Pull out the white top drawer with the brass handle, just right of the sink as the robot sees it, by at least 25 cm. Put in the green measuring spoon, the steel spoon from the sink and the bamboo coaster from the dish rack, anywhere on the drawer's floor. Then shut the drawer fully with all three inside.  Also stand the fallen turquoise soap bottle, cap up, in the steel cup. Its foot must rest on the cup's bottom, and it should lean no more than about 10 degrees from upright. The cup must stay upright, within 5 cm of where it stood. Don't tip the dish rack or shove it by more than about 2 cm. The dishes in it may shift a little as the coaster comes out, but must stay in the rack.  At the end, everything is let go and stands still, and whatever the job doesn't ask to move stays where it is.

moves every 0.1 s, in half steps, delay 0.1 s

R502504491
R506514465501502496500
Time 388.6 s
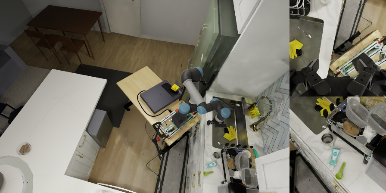C557 R670860400500600502400500503085

R515530424503504490500
R517550373504506485500
R515576322504510478500
R506604275503512472500
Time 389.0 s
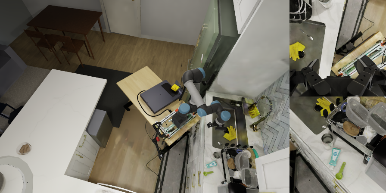C557 R671863392503600503400503504085

R501588314502510477500
R483612288502510474500
R460636269500512470500
R461614311499510474500
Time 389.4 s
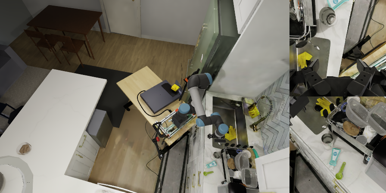C557 R672874367514599504401513509085

R436644288497512470500
R409670278492514467500
R420640323493512472500
R394666314490514470500
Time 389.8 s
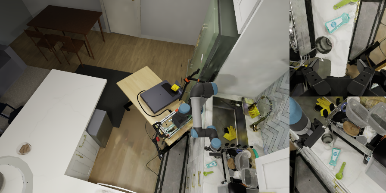C557 R665891342526597502404525513085

R371684319487514470500
R392650360488512476500
R373668366486512475500
R364674379484514475500
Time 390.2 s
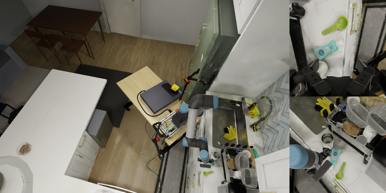C557 R652910320537593496409537517085

R355682390482514474500
R385644420486510479500
R392634437486510482500
R408612456488508486500
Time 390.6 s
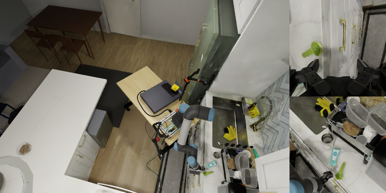C557 R637930307546588487414547519085

R427590468490506490500
R448562479493504492500
R468538489496504495500
R484522495
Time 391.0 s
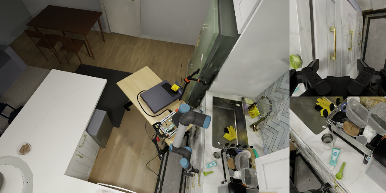C557 R628941302549585482417552519085

R491512498
R496508499
R497504500
hold
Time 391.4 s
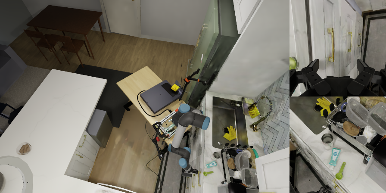C557 R626943302550585481418553519085

hold
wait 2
R517536490
R554614471
R597694460
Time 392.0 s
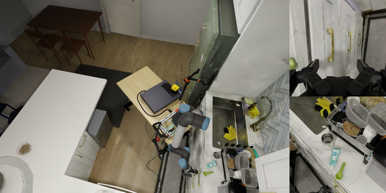C557 R626944301550584481418553520085

R591678465
R594676475
R567622487
R544578495
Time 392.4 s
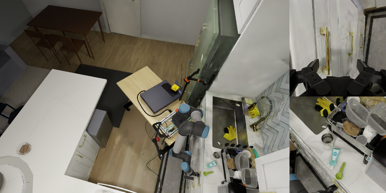C557 R636965297550584481418553520085

R527544497
R514520501
R508510499
R506504499
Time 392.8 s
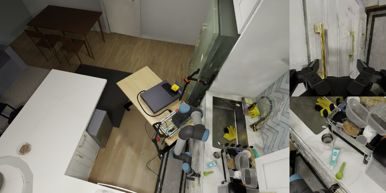C557 R640972296550584481418553520085

R504502501
hold
hold
hold
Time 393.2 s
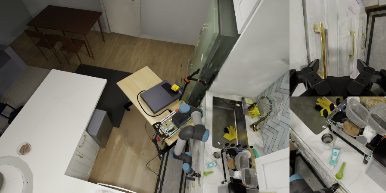C557 R641973296550584481418553520085

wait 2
R500500500
R500502500
R503504500
R503506500
R504506498
R504508498
R504508498499498502500
R504506498
R504506498
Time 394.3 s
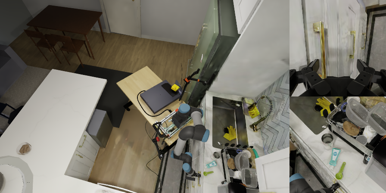C557 R641973296550585481418553519085

R502506497
R502508497
R504508495
R505508496
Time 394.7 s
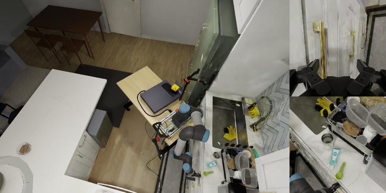C557 R642974296550585481417553519085

R505508496
R505508496
R505508496
R504508495
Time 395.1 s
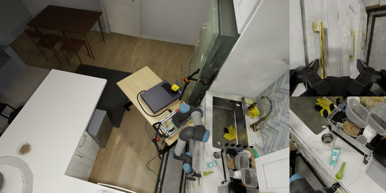C557 R642975296550585481417553519085

R502506497
R502506497
R502508497
R502508497
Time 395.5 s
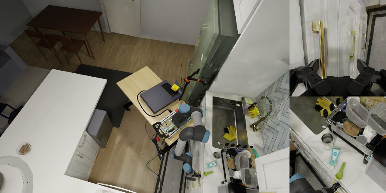C557 R643976296550585481417553519085

R504508498
R500500500
R500500500
R499498502
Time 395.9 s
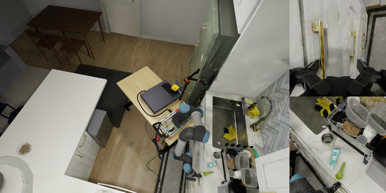C557 R643976296550585481417553518085

hold
R499500502
R497502500
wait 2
R486502505502502501500
R474500508
R463500510502502504500
R454498511504500505500
R450498510502500507500
R447498511502500507500
